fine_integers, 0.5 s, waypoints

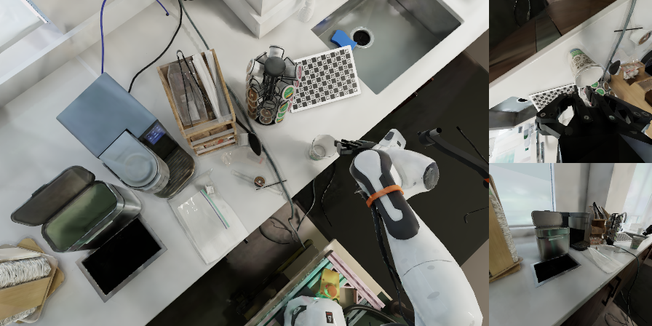R 376 -484 162, 60 -3 -80, 43 85 29, 25. Camera 395 -52 1188, 14 -13 -98, -66 -75 1
37574,-48424,16220,6924,24122,1902,2542

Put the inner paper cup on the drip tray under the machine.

38185,-49661,16038,6749,23771,2048,2602
